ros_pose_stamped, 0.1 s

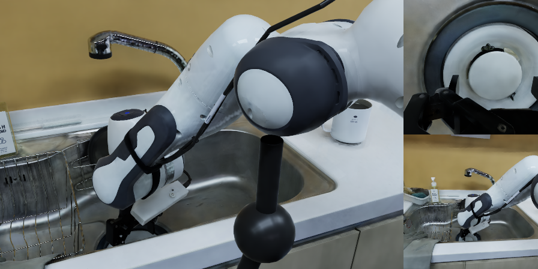R 659 288 94, 2 1 -100, -44 90 0, 88. Camera -45 417 742, 82 -35 -45, -39 -92 0
pose: {position: {x: 0.6586, y: 0.2876, z: 0.0937}, orientation: {x: -0.227, y: 0.974, z: 0.002, w: 0.010}}
gripper: {position: 0.0884}

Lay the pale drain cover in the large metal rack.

pose: {position: {x: 0.6595, y: 0.2943, z: 0.0894}, orientation: {x: -0.216, y: 0.976, z: 0.001, w: 0.012}}
gripper: {position: 0.0881}
